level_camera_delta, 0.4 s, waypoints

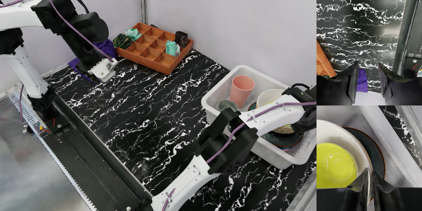R 477 688 489, 58 76 29, 24 19 -95, 6. L -184 554 590, 38 92 -8, -69 22 -69, 33. Camera 823, 0 76 65, 100 0 0

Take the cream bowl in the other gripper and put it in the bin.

R518513496502506495494 L501498500499501499499
